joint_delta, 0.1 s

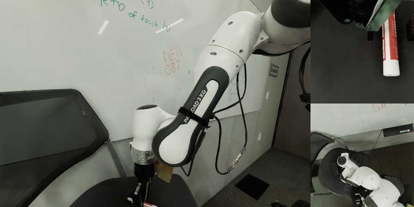R joints 25 33 16 -123 -21 152 9, 410 378 -8, -1 -1 -100, 75 -66 0, 45. Camera 46 519 408, 90 -41 -15, -40 -91 6

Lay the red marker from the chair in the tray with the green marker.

R504509495504496506505496
